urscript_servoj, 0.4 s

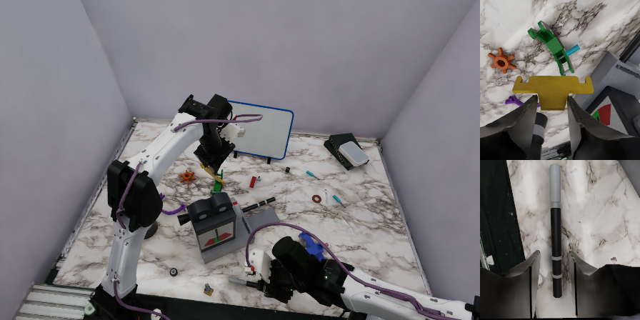R joints 57 64 26 -16 -16 -21, 99 -80 44, 6 61 -79, 99 -11 -1, 37. L joints -24 126 128 -76 5 12, 411 122 162, 22 -17 -96, -60 -80 0, 37. Camera -77 5 810, 63 4 -78, 9 -100 3
servoj([1.0022, 1.1204, 0.4509, -0.2833, -0.2764, -0.3658]) # right
rq_move(147) # right
servoj([-0.4166, 2.1979, 2.2278, -1.3238, 0.0884, 0.2126]) # left
rq_move(146) # left

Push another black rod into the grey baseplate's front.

servoj([1.0234, 1.2029, 0.4099, -0.1318, -0.2632, -0.3474]) # right
rq_move(145) # right
rq_move(195) # left
